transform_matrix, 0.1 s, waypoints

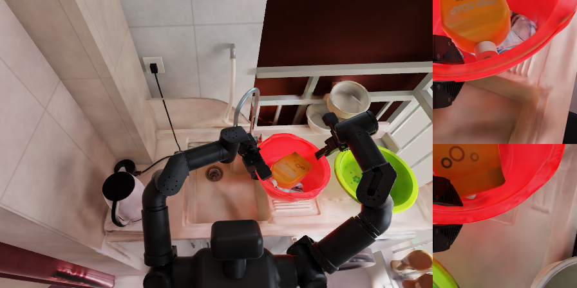R 499 -462 370, 16 11 -98, 27 -96 -6, 25. L 406 -155 371, 3 -31 -95, -32 90 -30, 22. Camera -87 44 1366, 56 -1 -83, -3 -100 -2
right matrix: 0.948 0.273 0.163 0.499 0.257 -0.960 0.113 -0.462 0.187 -0.065 -0.980 0.370; gripper: 0.025
left matrix: -0.945 -0.325 0.028 0.406 -0.317 0.897 -0.308 -0.155 0.075 -0.300 -0.951 0.371; gripper: 0.022

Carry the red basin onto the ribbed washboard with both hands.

right matrix: 0.942 0.293 0.165 0.500 0.276 -0.954 0.118 -0.470 0.192 -0.065 -0.979 0.352; gripper: 0.000
left matrix: -0.946 -0.324 0.020 0.408 -0.314 0.899 -0.306 -0.163 0.081 -0.295 -0.952 0.355; gripper: 0.000
